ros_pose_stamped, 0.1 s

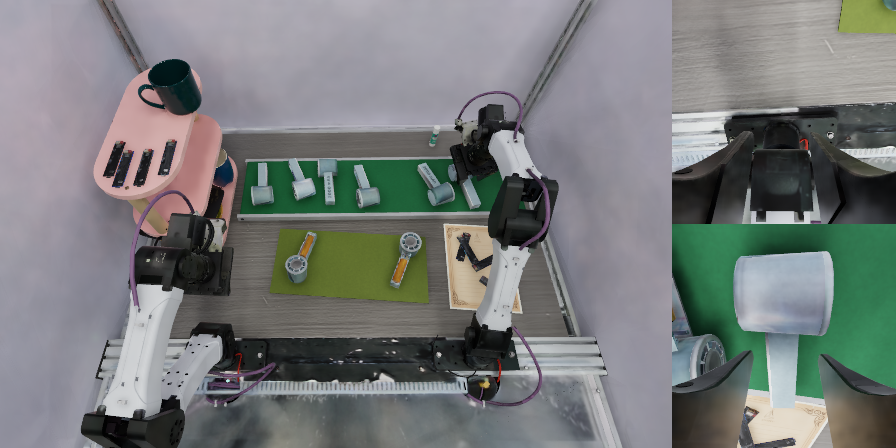R 491 -361 78, 34 3 -94, 24 -97 6, 54. L 116 298 185, 34 -2 -94, -5 -100 0, 46. Camera -166 16 966, 49 2 -87, 0 -100 -2
right_pose: {position: {x: 0.4908, y: -0.3606, z: 0.0781}, orientation: {x: 0.977, y: 0.123, z: 0.175, w: 0.008}}
right_gripper: {position: 0.0543}
left_pose: {position: {x: 0.1159, y: 0.2975, z: 0.1852}, orientation: {x: 0.985, y: -0.023, z: 0.171, w: 0.005}}
left_gripper: {position: 0.0459}

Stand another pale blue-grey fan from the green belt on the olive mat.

right_pose: {position: {x: 0.4888, y: -0.3606, z: 0.0651}, orientation: {x: 0.979, y: 0.123, z: 0.165, w: 0.008}}
right_gripper: {position: 0.0547}
left_pose: {position: {x: 0.1156, y: 0.2974, z: 0.1851}, orientation: {x: 0.985, y: -0.024, z: 0.172, w: 0.005}}
left_gripper: {position: 0.0458}
